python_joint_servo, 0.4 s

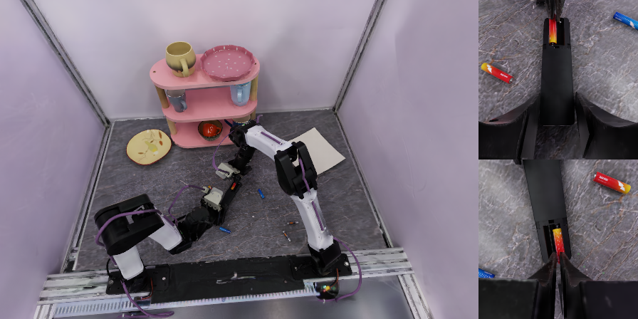R joints 28 134 112 -78 -33 -112, 338 -40 39, -40 41 -82, 67 74 5, 3. L joints -59 102 19 63 -23 -8, 244 22 25, 78 -53 -32, -56 -83 0, 38. Camera -176 -25 925, 57 -3 -82, -7 -100 -1
right.servo_j([0.496, 2.338, 1.953, -1.365, -0.572, -1.953])
right.gripper.move(0.003)
left.servo_j([-1.031, 1.780, 0.331, 1.096, -0.410, -0.144])
left.gripper.move(0.038)

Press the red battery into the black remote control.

right.servo_j([0.513, 2.342, 1.898, -1.304, -0.585, -1.937])
left.servo_j([-1.027, 1.767, 0.334, 1.058, -0.402, -0.144])
left.gripper.move(0.000)
